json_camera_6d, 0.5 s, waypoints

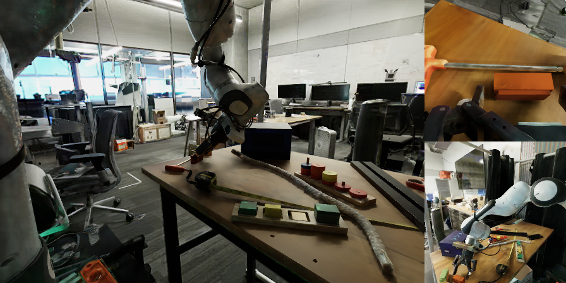R -52 56 854, -64 64 42, 40 -20 90, 80. Camera 259, -2 -98 -21
{"arm": {"position": [-0.052, 0.056, 0.854], "rotation": [-0.662, -0.738, 0.128, 0.395, -0.199, 0.897], "gripper": 0.080}}

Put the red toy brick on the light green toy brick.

{"arm": {"position": [-0.057, 0.063, 0.858], "rotation": [-0.665, -0.736, 0.126, 0.392, -0.200, 0.898], "gripper": 0.080}}
